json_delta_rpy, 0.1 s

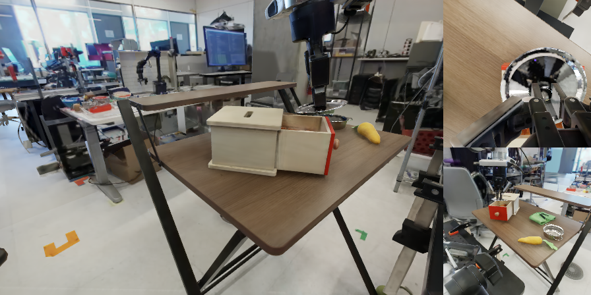R 547 119 148, -20 -11 -97, -52 86 1, 17. Camera 352 560 229, 69 -61 -38, -67 -74 -3

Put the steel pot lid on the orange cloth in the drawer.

{"arm": {"position": {"x": 3.0, "y": 1.8, "z": -1.6}, "grip": 0.00}}
